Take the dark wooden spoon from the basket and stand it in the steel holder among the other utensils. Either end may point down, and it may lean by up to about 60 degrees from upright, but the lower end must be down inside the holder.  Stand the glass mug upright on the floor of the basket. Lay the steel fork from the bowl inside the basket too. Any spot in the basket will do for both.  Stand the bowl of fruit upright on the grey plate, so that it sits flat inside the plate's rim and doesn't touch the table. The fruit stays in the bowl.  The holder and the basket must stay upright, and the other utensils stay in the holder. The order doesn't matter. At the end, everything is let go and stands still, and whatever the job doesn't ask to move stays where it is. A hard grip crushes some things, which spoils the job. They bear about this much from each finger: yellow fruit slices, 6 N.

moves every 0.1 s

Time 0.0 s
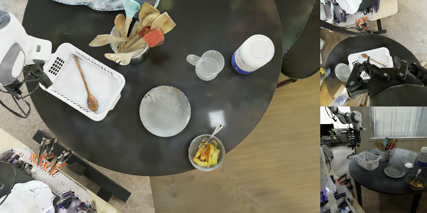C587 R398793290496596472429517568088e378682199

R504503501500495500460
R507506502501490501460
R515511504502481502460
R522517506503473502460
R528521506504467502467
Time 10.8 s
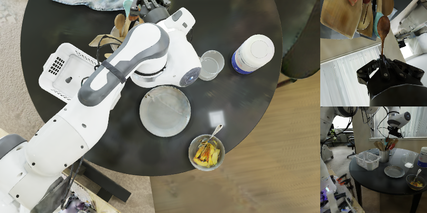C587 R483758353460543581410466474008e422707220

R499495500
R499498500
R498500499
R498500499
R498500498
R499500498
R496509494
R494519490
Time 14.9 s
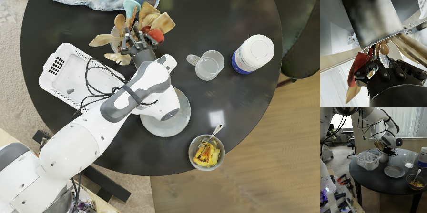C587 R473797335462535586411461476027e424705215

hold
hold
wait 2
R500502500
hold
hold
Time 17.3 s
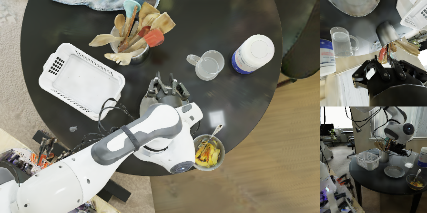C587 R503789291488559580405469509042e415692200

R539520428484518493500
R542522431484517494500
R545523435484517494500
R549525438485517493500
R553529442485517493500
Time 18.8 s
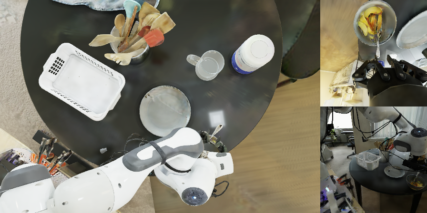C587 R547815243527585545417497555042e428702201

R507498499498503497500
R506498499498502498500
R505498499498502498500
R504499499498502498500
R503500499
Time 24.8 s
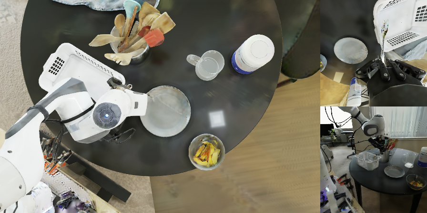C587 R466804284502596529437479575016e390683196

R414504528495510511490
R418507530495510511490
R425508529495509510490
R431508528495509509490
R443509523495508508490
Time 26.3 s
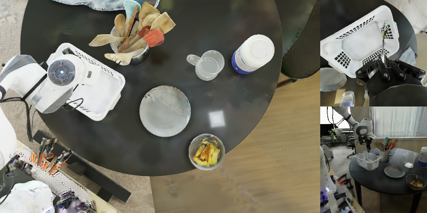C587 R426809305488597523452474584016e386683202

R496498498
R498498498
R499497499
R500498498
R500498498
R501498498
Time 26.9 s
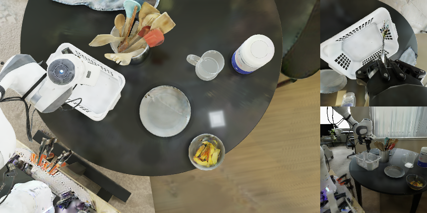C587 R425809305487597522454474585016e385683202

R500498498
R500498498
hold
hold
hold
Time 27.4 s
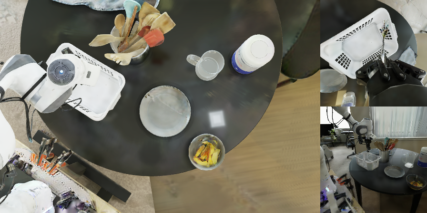C587 R425809305487597522454474585016e385683202

R500502499
R500502499
R500501499
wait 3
R500511500
R500522500
R501537500
R503550503
R504558505
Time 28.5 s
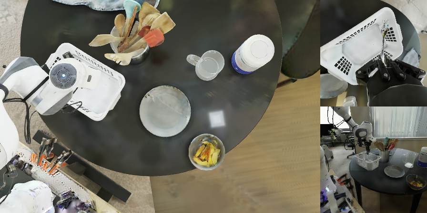C587 R424817302486597522455474585016e387685205

R504562507
R504560508
R503556509
R503546510
R504537511
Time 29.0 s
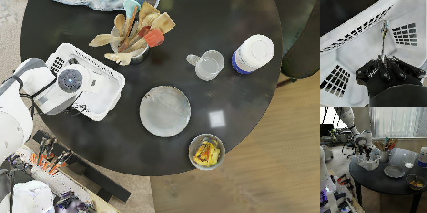C587 R424836301487597521454475586016e392690217

R505529512
R506524513
R506518512
R506513512
R505509512
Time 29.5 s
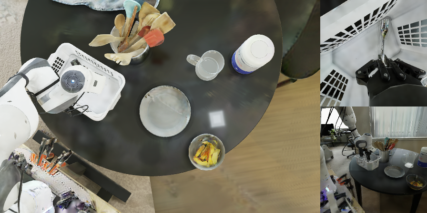C587 R424841301487597521454476586016e395693221

R504506511
R504506511502499499517
R504506510502499499517
R503506508502499499517
R503505505501499500509
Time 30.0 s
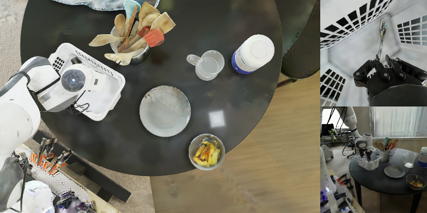C587 R425842304487597522453475585033e396694222

R502504503
R501501501
hold
R499498500
R498498499
R499498499
R499499499
R499499498
R499499498
R499499498
R499499498
R499499498
R499499498
R499499498
R499499498
R499499498
R499499498
R499498499
R500498499
R500498500
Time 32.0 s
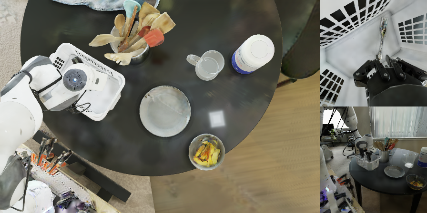C587 R425843304487597522453474584033e397695223

hold
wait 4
R500491500
R500481500
R499461499
R499445498
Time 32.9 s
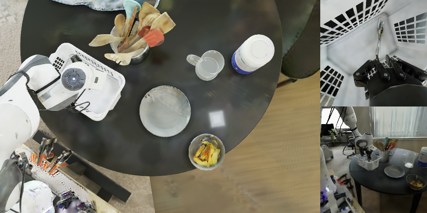C587 R425837306487596523453473584033e395693219

R502435492
R504431487498501499500
R516439468498502497500
R527448451497503495500
R538458437497504493500
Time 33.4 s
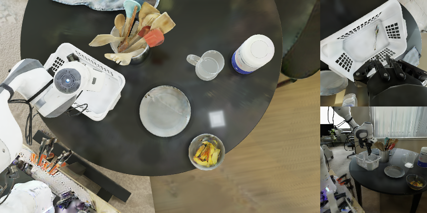C587 R430815300490596524452474584033e387684203

R544463431496505492500
R551468436496505492500
R556470443497504492500
R564475455497504492500
R572479464497503492500
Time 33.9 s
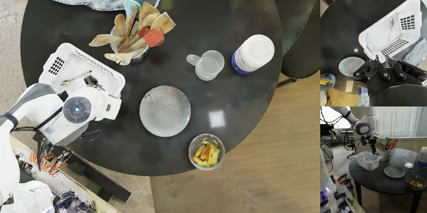C587 R450803279501597523456480587033e382681188

R580484474496502492500
R587487482496501492500
R592490488496501493500
R596494491495501493500
R598498495494501493500
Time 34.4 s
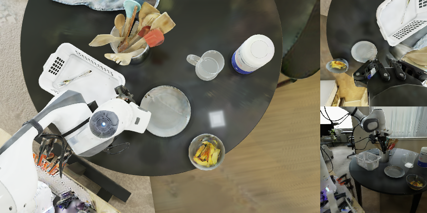C587 R479795271512597523459484590033e387682190

R599500498494501493500
R598504507494501493500
R597507515494501493500
R595512526494501493500
R593516535494501492500
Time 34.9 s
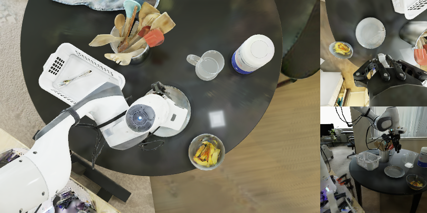C587 R509793274521596520461489591033e402688202

R591520544494501492500
R591523549494502492500
R586524549494503493500
R582524547495504493500
R573522540495504494500
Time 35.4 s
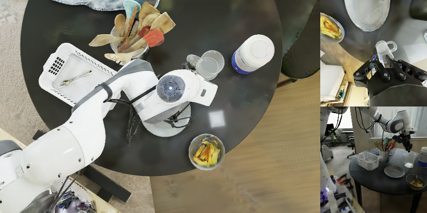C587 R534796291530594518461494592033e418702217

R564520534495504495500
R551517525495503496500
R541515518496503496500
R530513510496502497500
R522512504496502498500
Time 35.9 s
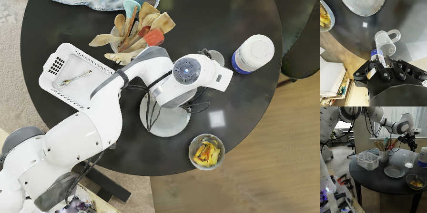C587 R546799299533593517463497593033e426714224

R517511499496502498500
R514510497496502499500
R512511496496502499500
R511511496496502499500
R510510498497501499500
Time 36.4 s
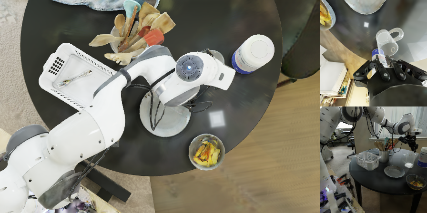C587 R549800299534593514464499593033e428717225

R508507500
R505502501
R502499501
R500497501
R498497500
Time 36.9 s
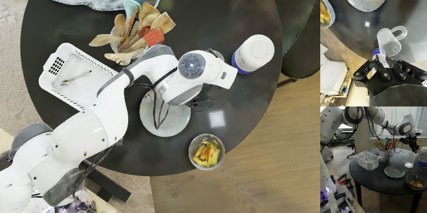C587 R551802299535593513464501593033e429720226

R498498499
R497500499
R497500499
R497500499
R497500499
R497500499
R497500499
R497500499
R497500499
R497500499
R498499499
R498498499
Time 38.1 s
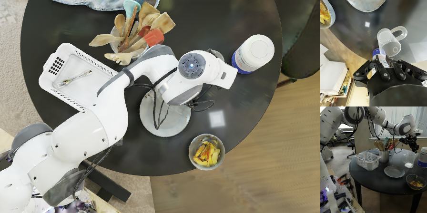C587 R551802299535593513464501593033e429720226

R498498500
R499498500
hold
hold
hold
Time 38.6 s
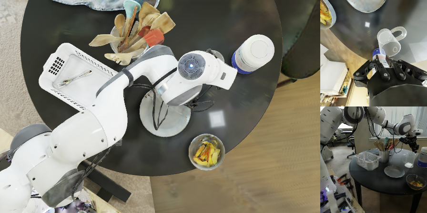C587 R550801299534593513464501593033e429719226

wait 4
R501513500
R501526499
R502536500
R504541501
R506537502
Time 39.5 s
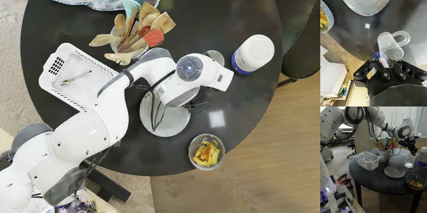C587 R548810298533594512464501593033e429720226

R507531503
R508520503
R508511503
R509505503
R508503503
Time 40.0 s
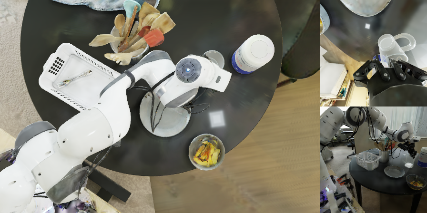C587 R548816298533594512464501593033e430723227

R508503503
R508503503
R507503503502501499467
R506503503502501499467
R505502503501501499470
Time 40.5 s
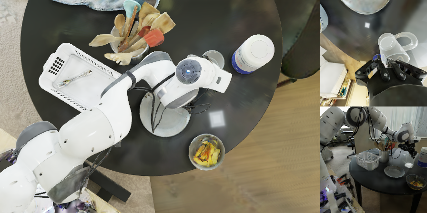C587 R549816298535593513464501593016e431723227

R504501503501500500479
R502500502500500500489
R502500500500500500492
R501500500500500500492
R501500500500500500492
R500500499
R500500499
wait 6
R500491500
R500481500
R495465496
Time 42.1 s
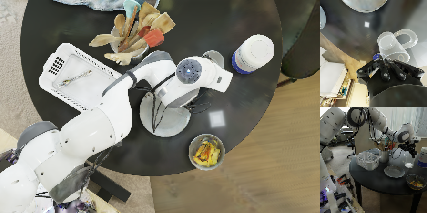C587 R550816299535593513464500593008e431723227

R490449493
R471439479
R452432465
R433433452499498501492
R420435444
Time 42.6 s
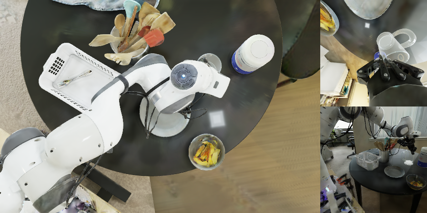C587 R544803292535593513465499594008e424711222

R412440442499497500492
R408444443500497499492
R404450448500497499492
R402454453
R399458461502498498492
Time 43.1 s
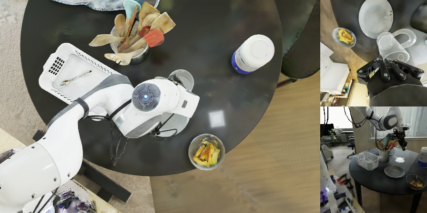C587 R518788276533594511463502593008e404689205

R398460467503498498492
R397465475503498498492
R397468481503498498492
R397473489503498498492
R398477494503499498492
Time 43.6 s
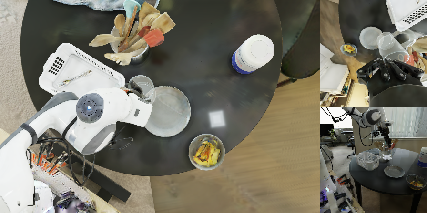C587 R485781272532594513461501592008e384681186

R400483500502499498492
R403487504501499497492
R411490507501499497492
R419491508501500496492
R434490506501500496492
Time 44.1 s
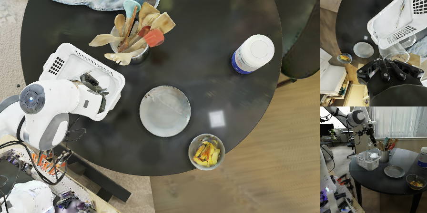C587 R452783278531594514459500591008e371680176

R446489503501500496492
R462488499501500496492
R473487497501501496492
R485486494502501497492
R492485493502501497492
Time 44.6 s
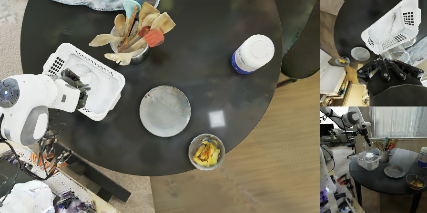C587 R439784281531594514459500591008e367681173

R495484492502501497492
R496484492502501497492
R496484492501501497492
R496485492501501497492
R496485493501500497492
R497487495502500497492
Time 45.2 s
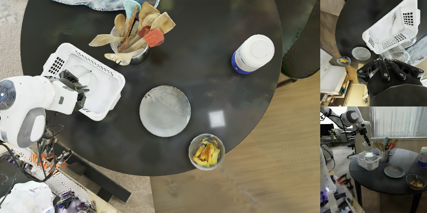C587 R439781280533593514459500591008e366681171

R498491497
R499496499
hold
R501502502
R502502503
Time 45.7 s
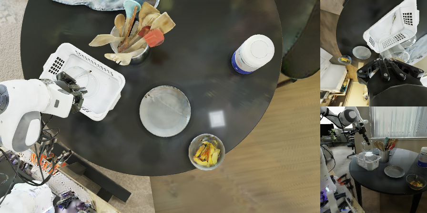C587 R438779278534593516459500591008e364682168

R502502503
R502502503
R504513502
R505524500
R507540499
R509550499
R510557499
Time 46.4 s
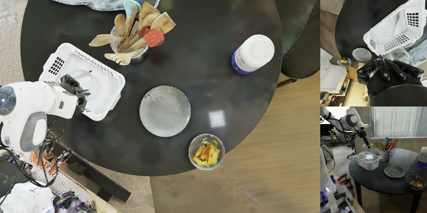C587 R439790277534593514459501591008e366681173

R509558499
R508556501
R506553502
R505544503
R503535504
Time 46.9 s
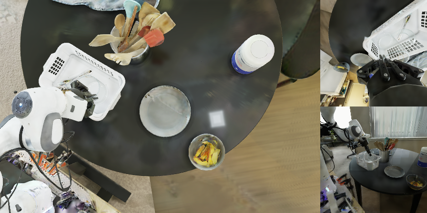C587 R441809275535593513459502591008e374680185

R501527505
R501521505
R501513506
R501507507
R500505506
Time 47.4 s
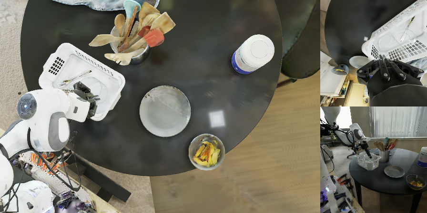C587 R442814275535593514459502591008e378681190

R499505506
R499505505
R499505505
R499505504
R499504503
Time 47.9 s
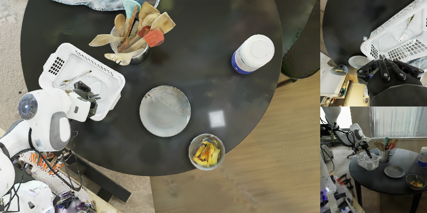C587 R442815276535592515459500591008e379681191

R498504502500500501528
R497503501499500501528
R497503500499500501527
R497503498499500501519
R498503496499500500510
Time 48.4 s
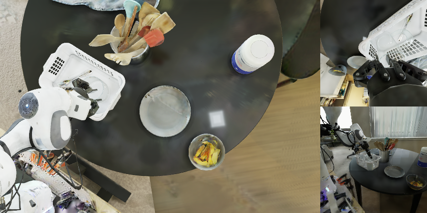C587 R442815278534593516459499591035e380681192

R499502495
R499502495
R500501495
R500501495
R500501496
R500501496
R501500497
